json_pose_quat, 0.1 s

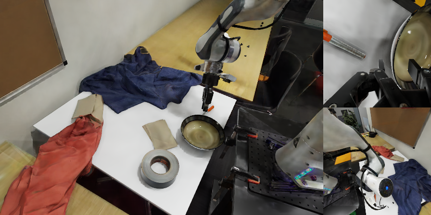R 356 -211 92, -9 50 -86, -14 85 51, 42. Camera 409 520 731, 15 -71 -69, -95 -29 9
{"arm": {"position": [0.356, -0.211, 0.092], "rotation": [0.024, 0.080, -0.961, -0.265], "gripper": 0.042}}

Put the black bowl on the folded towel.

{"arm": {"position": [0.357, -0.210, 0.091], "rotation": [0.023, 0.080, -0.960, -0.266]}}
